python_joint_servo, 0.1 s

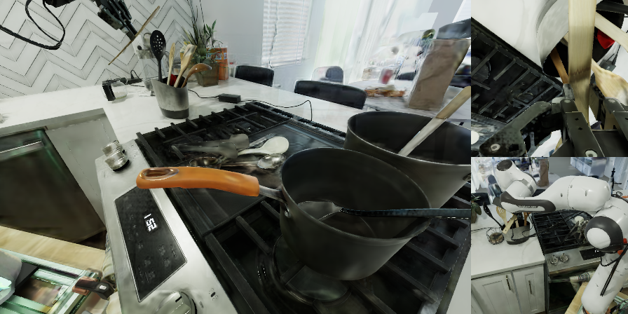R joints -4 -8 1 -106 -23 118 86, 604 -111 313, 31 -36 -88, 95 18 26, 22. Camera -50 -633 311, 80 22 -55, 24 -97 -3
arm.servo_j([-0.070, -0.141, 0.011, -1.849, -0.397, 2.053, 1.498])
arm.gripper.move(0.022)

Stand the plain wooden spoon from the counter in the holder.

arm.servo_j([-0.071, -0.112, 0.008, -1.831, -0.504, 2.153, 1.371])
arm.gripper.move(0.000)
